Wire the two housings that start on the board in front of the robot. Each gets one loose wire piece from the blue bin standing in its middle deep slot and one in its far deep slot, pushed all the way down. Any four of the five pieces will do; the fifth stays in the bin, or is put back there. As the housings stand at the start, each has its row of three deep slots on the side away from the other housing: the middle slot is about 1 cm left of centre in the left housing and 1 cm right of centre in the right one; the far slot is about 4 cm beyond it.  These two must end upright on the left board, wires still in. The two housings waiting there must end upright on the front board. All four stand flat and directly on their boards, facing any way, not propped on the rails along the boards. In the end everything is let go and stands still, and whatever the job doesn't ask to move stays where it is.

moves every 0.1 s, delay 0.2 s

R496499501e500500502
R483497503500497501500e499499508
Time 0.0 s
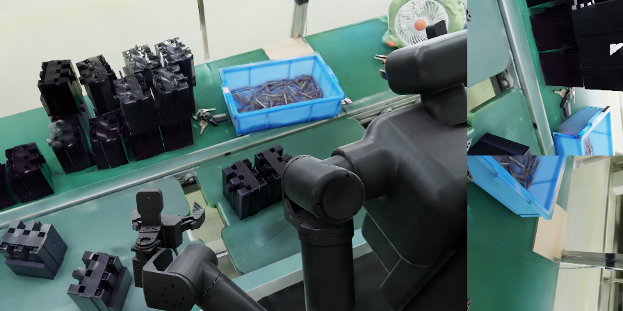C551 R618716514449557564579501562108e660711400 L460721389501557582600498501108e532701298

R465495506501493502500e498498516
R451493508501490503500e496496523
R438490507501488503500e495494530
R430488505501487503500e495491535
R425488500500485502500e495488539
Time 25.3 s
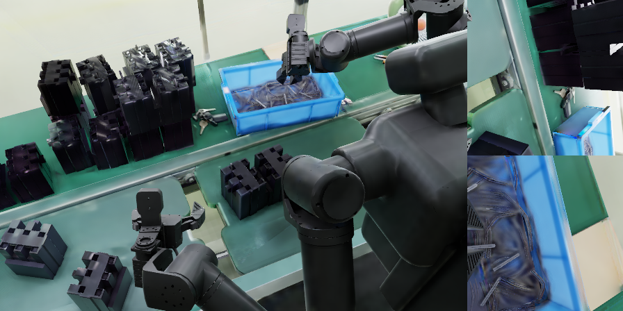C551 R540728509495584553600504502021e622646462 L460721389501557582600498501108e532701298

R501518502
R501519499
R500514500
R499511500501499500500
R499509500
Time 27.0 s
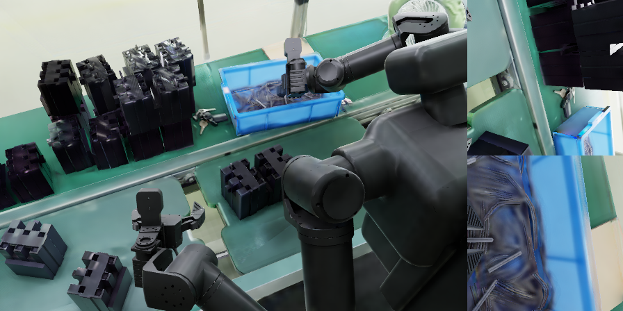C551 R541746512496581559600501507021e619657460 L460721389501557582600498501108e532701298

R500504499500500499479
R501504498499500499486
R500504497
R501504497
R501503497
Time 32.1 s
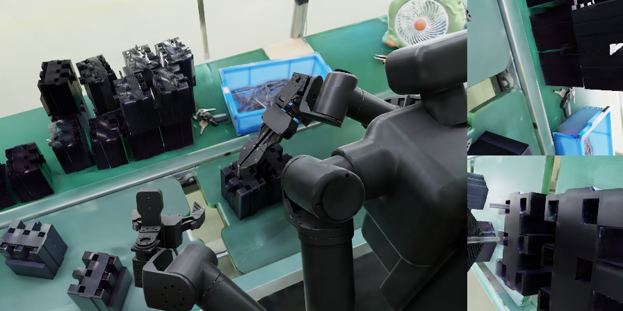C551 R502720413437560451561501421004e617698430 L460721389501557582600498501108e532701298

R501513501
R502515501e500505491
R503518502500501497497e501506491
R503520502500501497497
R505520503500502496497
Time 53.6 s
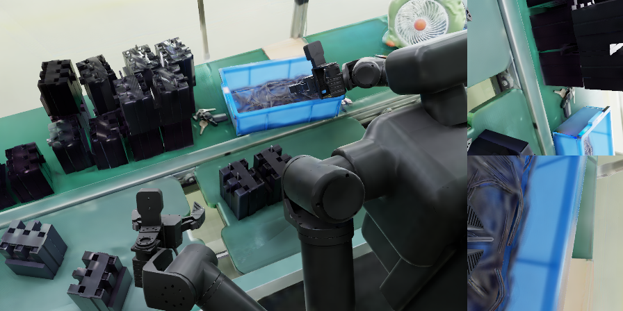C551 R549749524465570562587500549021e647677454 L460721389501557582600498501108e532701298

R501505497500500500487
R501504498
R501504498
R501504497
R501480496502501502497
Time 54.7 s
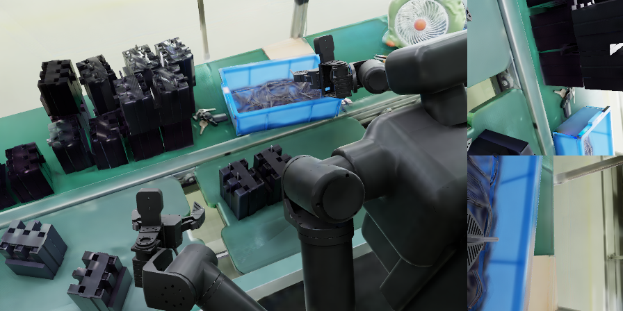C551 R548730519461557572590506544004e654677453 L460721389501557582600498501108e532701298

R502497503
R501496503
R501496503
R501497502
R500498501
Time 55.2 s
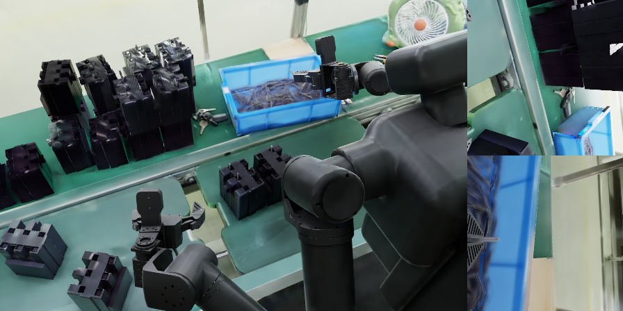C551 R548729518461556573590506544004e655678453 L460721389501557582600498501108e532701298

hold
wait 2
R498498499499501502497e499500500
R493495495496502505497e498501500
R485491488493503510496e495503499
R478486482489505515497e493505498
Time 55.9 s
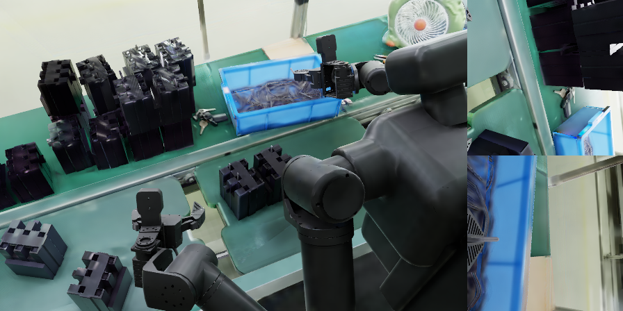C551 R548728518461556573590509542004e655678453 L460721389501557582600498501108e532701298

R476485476485507518497e491506498
R474482473481510520496e489507497
R474483469477511521496e487508497
R475483466474512522496e488509496
R479487462471513521496e488510495
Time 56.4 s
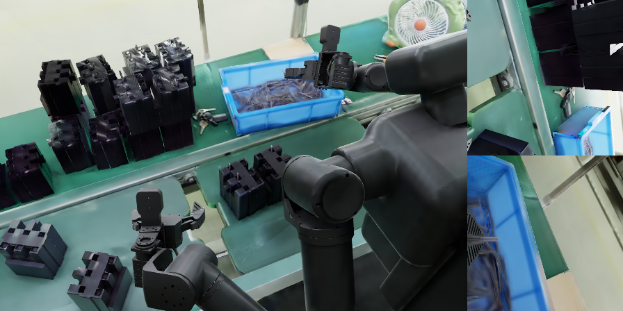C551 R538720508453561564587545521004e651680452 L460721389501557582600498501108e532701298

R481491457468513519496e487510494
R484494451465512516496e486510494
R486496446463511514496e486510493
R489498441463510511496e486510493
R492499436463508507496e486509493
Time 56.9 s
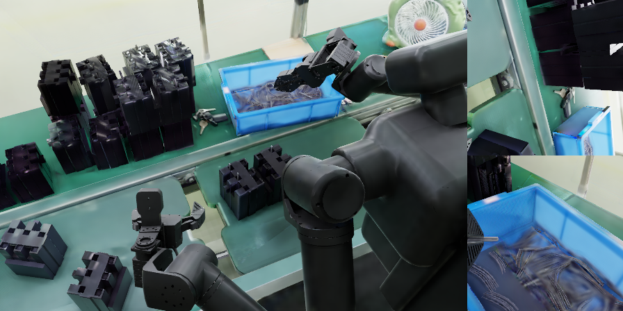C551 R529715487443574536565567465004e645685449 L460721389501557582600498501108e532701298

R494497433464506505496e487509493
R498495433466504503496e488508493
R501493434468502500496e489508493
R504491439472500499496e489507493
R504490447476499499496e491506494
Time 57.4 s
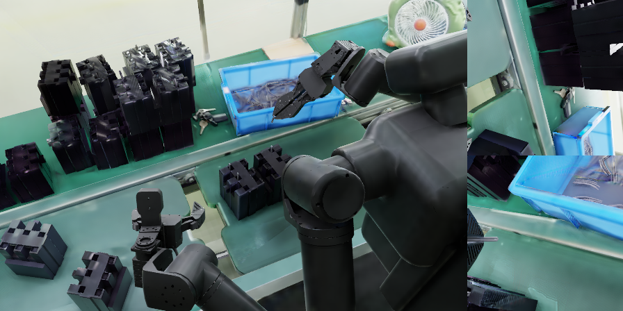C551 R527715456438579496553538424004e639688446 L460721389501557582600498501108e532701298

R506491457481499498496e493504495
R505492468487499498496e494503496
R503495480492499499496e496502498
R500498491496499500496e498501499
R499499498
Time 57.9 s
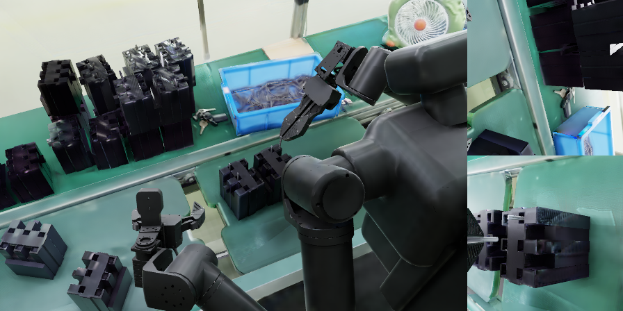C551 R530710431442573464554502416005e635691444 L460721389501557582600498501108e532701298

hold
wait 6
R499514499
R499524499
R501527499
R502517500
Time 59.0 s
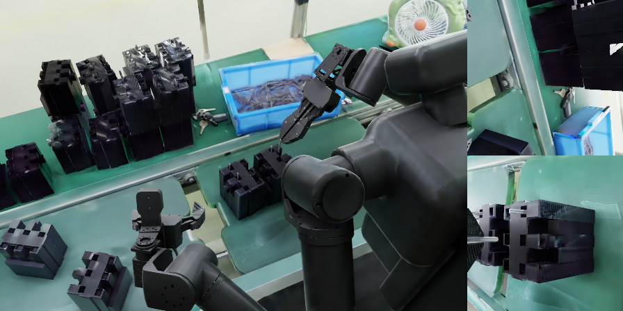C551 R529713429441571462554500416005e635692442 L460721389501557582600498501108e532701298

R502514500
R501514501e502508490
R502515501e502509490
R501513499
R502515499
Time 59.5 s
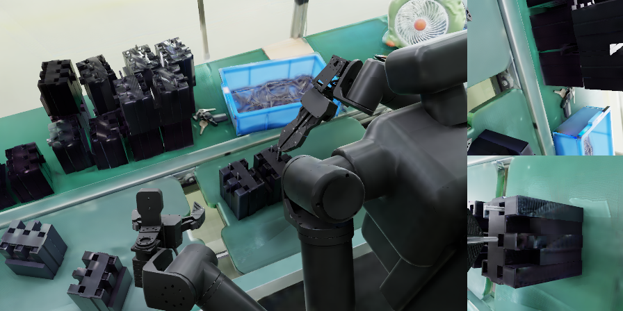C551 R529720429441572462555501416005e637696438 L460721389501557582600498501108e532701298

R503517500
R505520500499501497497
R506522501499502496497
R506523501499502496497
R507523501499502495497
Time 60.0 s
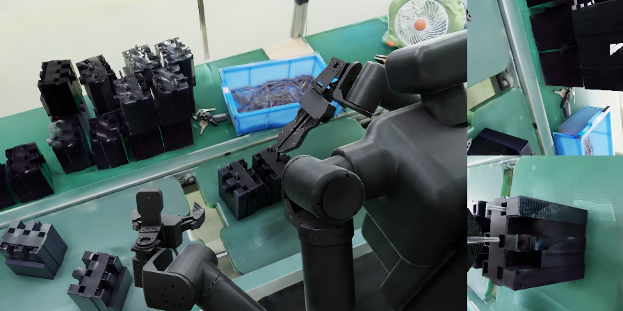C551 R528720429439570462556503417004e637698437 L460721389501557582600498501108e532701298

R507523501499502495497
R507523501499502495496
R507523501499502495496
R507523501499502495497
R507523501499502495497
R507523501499502495496
R507523501499502495497
R507523501499502495496
R507523501499502495497
R507523501499502495496
R507523501499502495497
R507522501499502495496
R500500500500500500497
hold
R501498500
R501498500
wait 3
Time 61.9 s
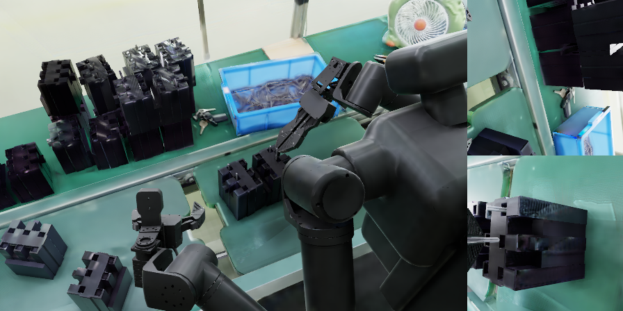C551 R528720429439570462555503417004e637698437 L460721389501557582600498501108e532701298

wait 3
R505486501499501498496
R510473502499502495496
R504479504
R499492503
R500501500
hold
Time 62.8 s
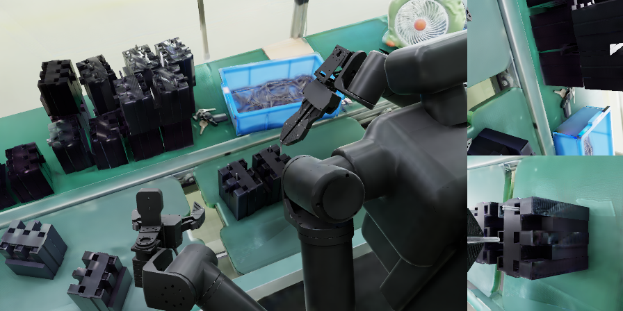C551 R530713429442572463554500416004e635693441 L460721389501557582600498501108e532701298

hold
R497510500
R495519500
R497516498
R499513498
R499513500
R500514500
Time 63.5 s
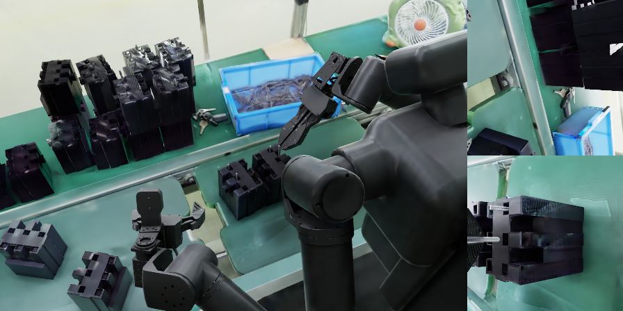C551 R529718429442572463554500416004e636695439 L460721389501557582600498501108e532701298

R500512500
R501510500
R501509500
R501509501
R501509501
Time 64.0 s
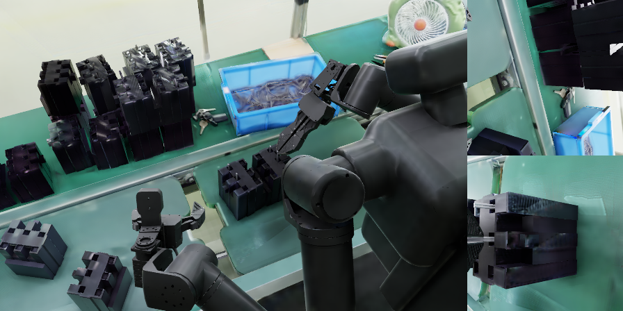C551 R529723429442572462555500416004e637697437 L460721389501557582600498501108e532701298

R501508501
R501505501
R501502501
hold
hold
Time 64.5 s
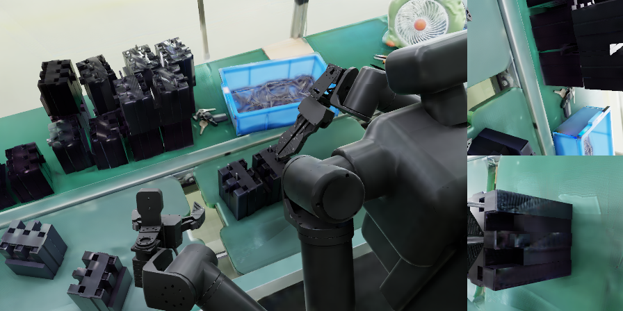C551 R529726429442572462555500416005e638698436 L460721389501557582600498501108e532701298

R500501501500501500518
R500500501500501500518
R504480502500501500514
R508459503500502500506
R517463510501503501540
R526479513501504501540
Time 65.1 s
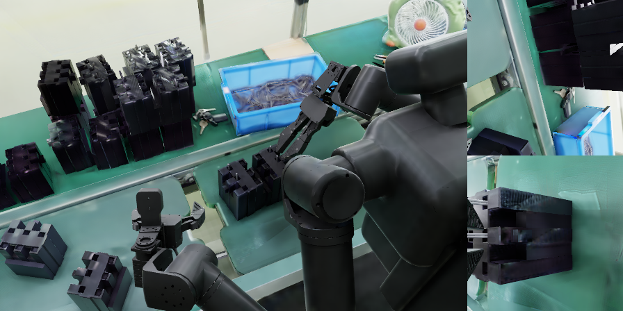C551 R530722429442572462553498415020e638697437 L460721389501557582600498501108e532701298

R530489512500504500540
R531493510500503501540
R532496512500504500540
R532497511500504500537
R532496511500503500523
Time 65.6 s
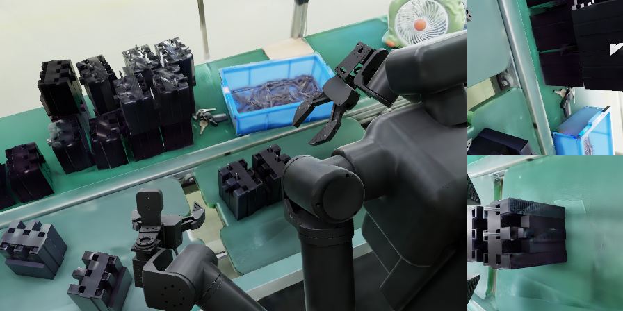C551 R542712434439572466549500413071e647694440 L460721389501557582600498501108e532701298

R534497511500503500511
R533497512500504500500
R533498512500504500500
R533498512500504500500
R531498510499504500500
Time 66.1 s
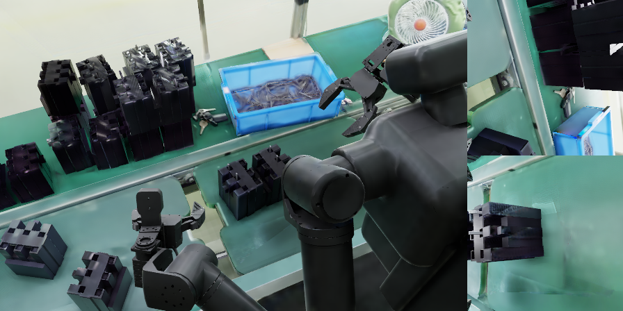C551 R559711440438572470543500410108e662694436 L460721389501557582600498501108e532701298

R519498506
R515499505
R516498505500501500500
R516499506500502500500
R512499504500502500500
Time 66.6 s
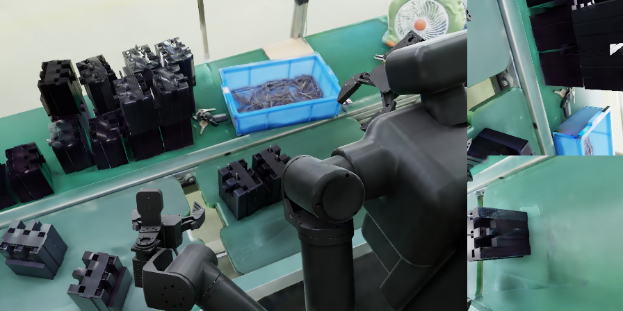C551 R572710445436572473539500408108e674693430 L460721389501557582600498501108e532701298

R510499502
R508499501
R507500502
R507500502500501500500
R507500502
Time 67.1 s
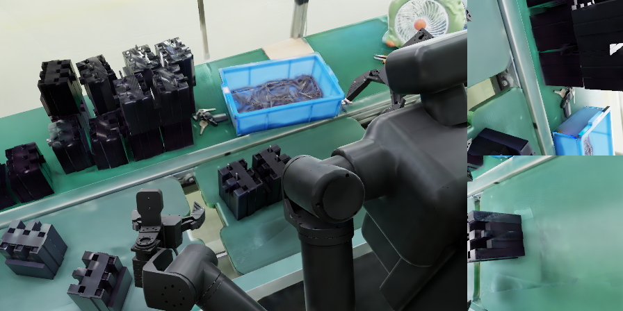C551 R578709447435572475537500407108e678692427 L460721389501557582600498501108e532701298

R506499501
R504499500
hold
hold
hold
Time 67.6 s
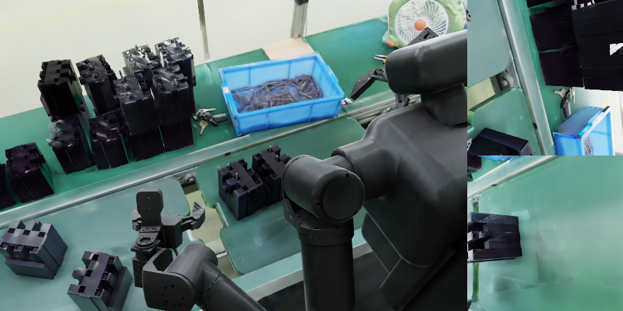C551 R580709449435572475536500407108e680692426 L460721389501557582600498501108e531701298

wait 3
L497503494498500500500e497497496
L488511478492500500500e489487485
L476519457485501501500e477472471
L466521439479501502500e467456462
L457517428475501502500e459443462
L451508428474503502500e451434469
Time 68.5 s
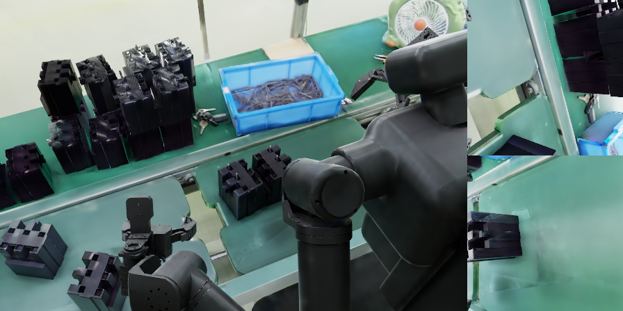C551 R581709448435572475536500407108e680692426 L453726377501568573600499500108e524693291

L448499436474504503500e446430480
L449492449475505503500e445431494
L453490466477506502500e447437507
L460491482481507501500e451448517
L469495493485506501500e460461521
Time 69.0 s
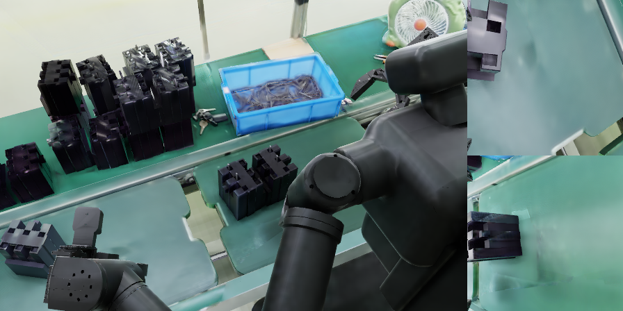C551 R581709448435572475536500407108e680692426 L431728349501592540600502493108e501663280

L478499498489505500500e471474520
L488500501494503499500e482486514
L496500500e494494505
hold
hold
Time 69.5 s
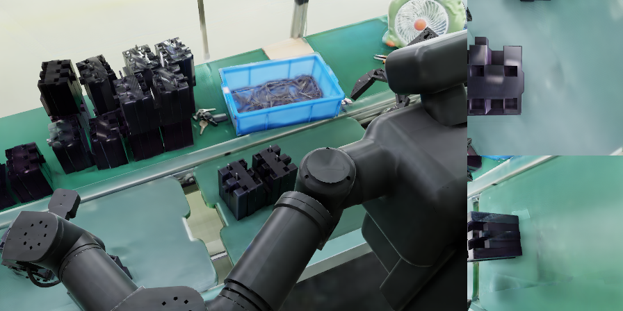C551 R581709448435572475536500407108e680692426 L416725345503598517599500483108e483646289

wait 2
L500506501
L500512501
L501515501
L501513502
L501511503
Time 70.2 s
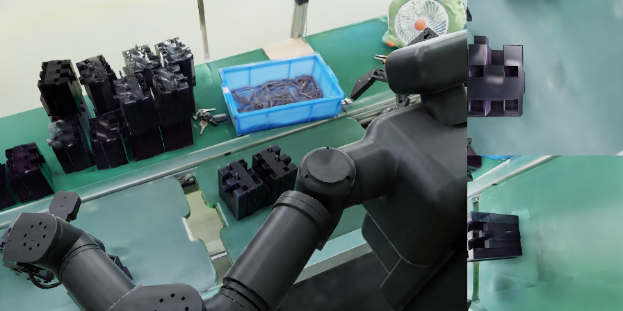C551 R581709448435572475536500407108e680692426 L416728345503599517599500483108e482646289

L501510502
L500510502
L500509502
L500508502
L500507502
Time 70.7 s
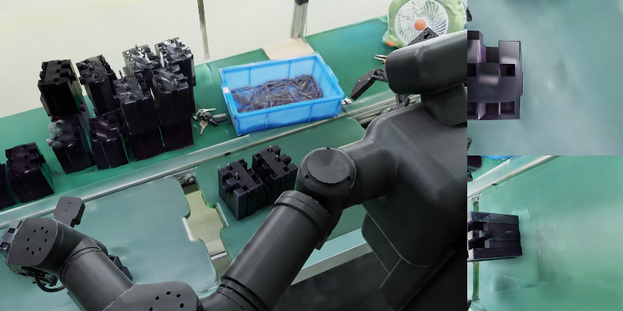C551 R581709448435572475536500407108e680692426 L416733346503599517599500483108e481647290

L500505501
L500502501500500500460
L500500501500500500460
L500500501500500501460
L500500501500500501460
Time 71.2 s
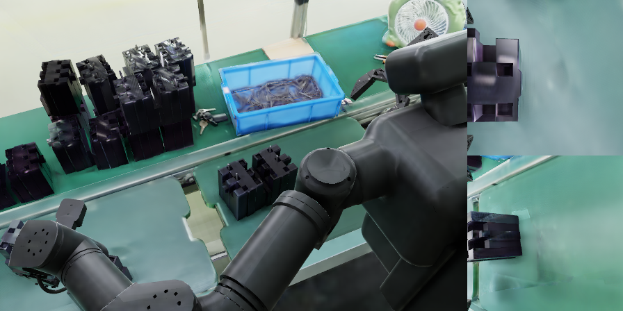C551 R581709448435572475536500407108e680692426 L416736346503599517599499483097e481647291

L500500500500500500460
L500500500500500500460
L500500500500500500460
L500494500
L500488500
